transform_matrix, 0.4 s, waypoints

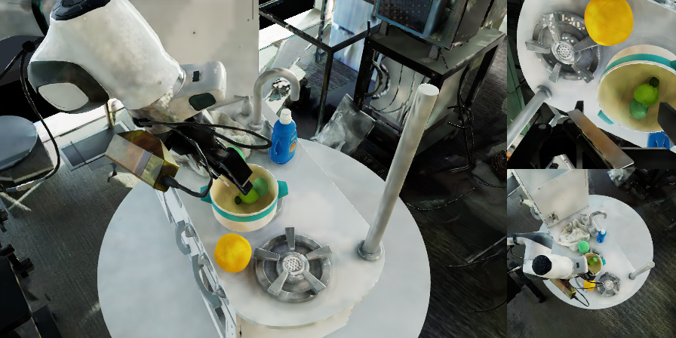R 606 -554 152, 38 -23 -89, -11 95 -29, 74. Camera 360 -939 661, 41 55 -72, 80 -60 0
matrix: -0.916 -0.112 0.385 0.606 -0.212 0.950 -0.228 -0.554 -0.340 -0.290 -0.895 0.152; gripper: 0.074

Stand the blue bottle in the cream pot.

matrix: -0.725 0.099 0.681 0.746 0.067 0.995 -0.073 -0.442 -0.685 -0.007 -0.728 0.148
